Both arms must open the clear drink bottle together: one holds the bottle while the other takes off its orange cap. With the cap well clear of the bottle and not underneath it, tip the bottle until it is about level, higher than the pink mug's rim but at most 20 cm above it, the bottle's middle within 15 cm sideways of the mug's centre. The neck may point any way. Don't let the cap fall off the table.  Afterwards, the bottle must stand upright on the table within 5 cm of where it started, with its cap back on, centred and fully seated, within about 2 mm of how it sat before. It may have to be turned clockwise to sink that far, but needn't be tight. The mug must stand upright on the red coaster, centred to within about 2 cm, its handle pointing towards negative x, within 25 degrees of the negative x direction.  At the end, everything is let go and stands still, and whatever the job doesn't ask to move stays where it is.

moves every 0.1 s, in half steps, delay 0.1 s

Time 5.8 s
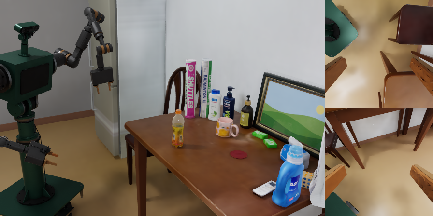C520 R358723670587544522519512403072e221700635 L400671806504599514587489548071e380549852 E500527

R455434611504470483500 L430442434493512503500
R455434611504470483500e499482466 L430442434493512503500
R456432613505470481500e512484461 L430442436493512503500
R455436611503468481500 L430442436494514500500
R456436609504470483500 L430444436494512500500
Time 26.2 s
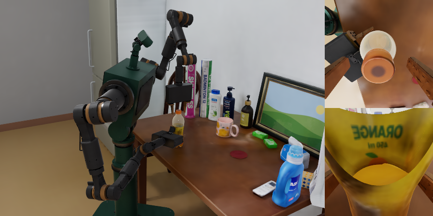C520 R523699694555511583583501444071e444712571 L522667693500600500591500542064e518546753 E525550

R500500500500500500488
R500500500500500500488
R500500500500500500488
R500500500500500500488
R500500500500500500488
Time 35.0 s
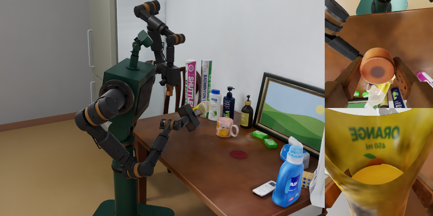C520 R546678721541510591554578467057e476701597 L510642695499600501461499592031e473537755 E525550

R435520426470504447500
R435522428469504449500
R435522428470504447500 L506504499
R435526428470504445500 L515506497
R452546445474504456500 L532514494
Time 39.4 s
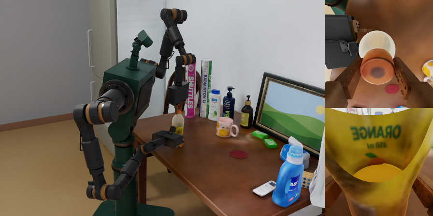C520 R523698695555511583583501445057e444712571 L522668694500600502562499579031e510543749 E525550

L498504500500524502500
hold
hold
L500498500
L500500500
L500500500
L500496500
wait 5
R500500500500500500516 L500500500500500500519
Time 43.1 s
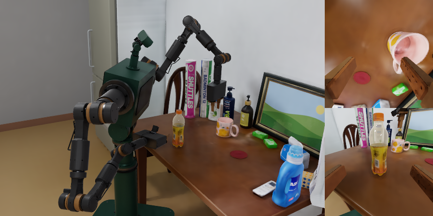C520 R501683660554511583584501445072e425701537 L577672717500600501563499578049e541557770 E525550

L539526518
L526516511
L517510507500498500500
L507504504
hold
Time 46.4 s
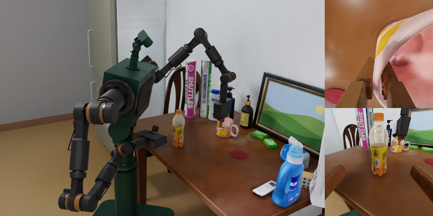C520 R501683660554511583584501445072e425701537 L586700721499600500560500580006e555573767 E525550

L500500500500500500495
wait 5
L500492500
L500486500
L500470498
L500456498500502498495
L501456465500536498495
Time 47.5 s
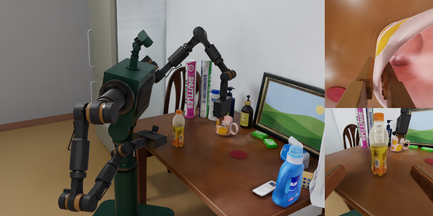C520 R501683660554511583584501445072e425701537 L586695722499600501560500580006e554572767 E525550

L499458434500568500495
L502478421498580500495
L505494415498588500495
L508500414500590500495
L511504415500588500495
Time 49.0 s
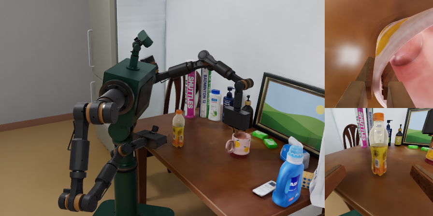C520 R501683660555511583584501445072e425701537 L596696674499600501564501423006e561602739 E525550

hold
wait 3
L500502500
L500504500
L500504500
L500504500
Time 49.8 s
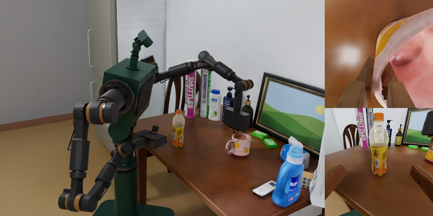C520 R501683660555511583584501445072e425701537 L596697675499600501564501424006e561603739 E525550

hold
L500504500
L502506500
L500506500
hold
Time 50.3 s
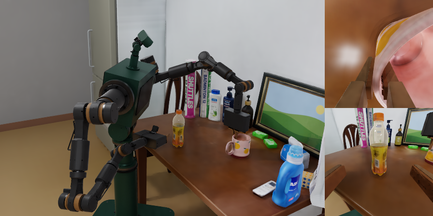C520 R501683660555511583584501445072e425701537 L597698675499600501565501424006e562603739 E525550

hold
L500504500
L500506500
L500504500
L500504500
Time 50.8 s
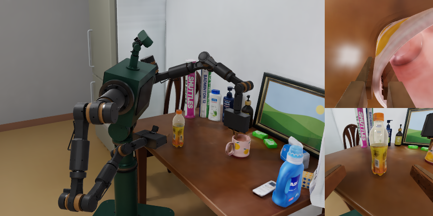C520 R501683660554511583584501445072e425701537 L597699675499600501565501424006e562604739 E525550

L500506500
L500506500
L500500500
L500500500
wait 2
L500500500500500500535
L500500500500500500535
L500500500500500500526
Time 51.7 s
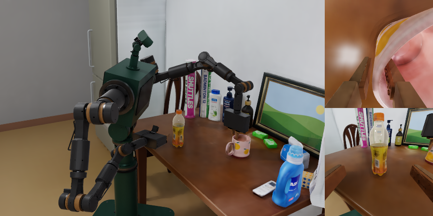C520 R501683660554511583584501445072e425701537 L597699674499600500565501424019e562604739 E525550

L500500500500500500515
hold
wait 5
L500490500
L500482500
L500460500
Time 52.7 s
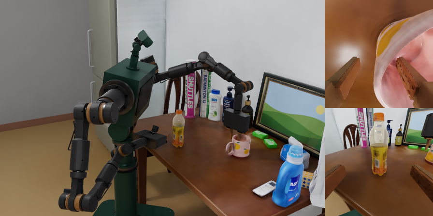C520 R501683660554511583584501445072e425701537 L597699675499600501565501424040e561603739 E525550

L500438500
L502426498
L502422498
L502434498
L502448498
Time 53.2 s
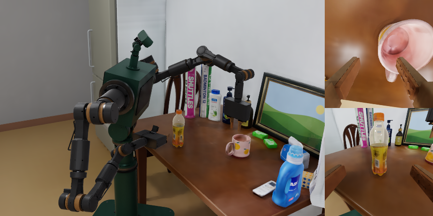C520 R501683660554511583584501445072e425701537 L597682675499600501565501424040e559595740 E525550

L500466498
L500480500
L500490500
hold
hold
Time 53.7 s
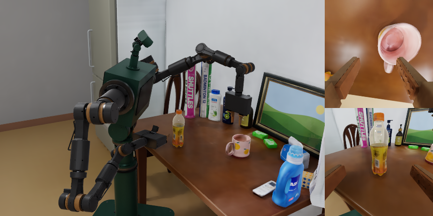C520 R501683660554511583584501445072e425701537 L597675675500600501565501424040e558592740 E525550

hold
hold
hold
hold
hold
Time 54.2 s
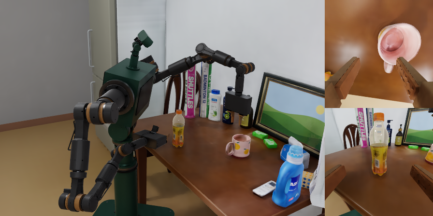C520 R501683660554511583584501445072e425701537 L597675675500600501565501424040e558592740 E525550

hold
hold
hold
hold
hold
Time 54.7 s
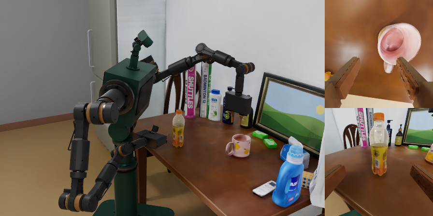C520 R501683660554511583584501445072e425701537 L597675675499600501565501424040e558592740 E525550

hold
hold
hold
hold
hold
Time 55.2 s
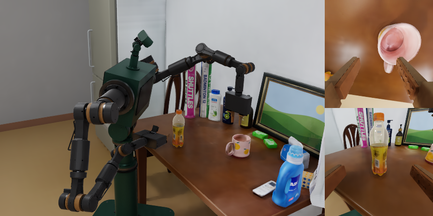C520 R501683660554511583584501445072e425701537 L597675675499600501565501424040e558592740 E525550

done
